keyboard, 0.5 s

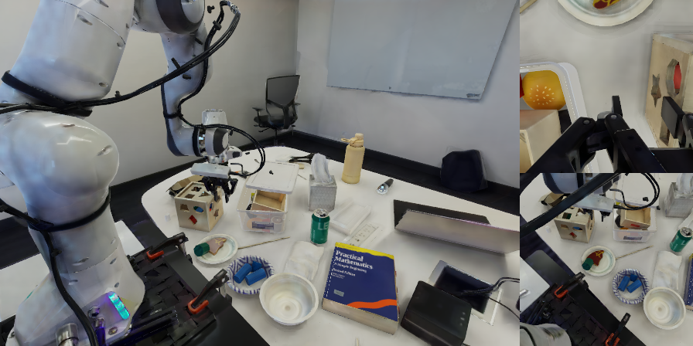R -158 521 842, -1 100 -1, -96 -1 26, 42. Camera 649, -1 44 90, 100 2 0

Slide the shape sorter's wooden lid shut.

> a1 x1
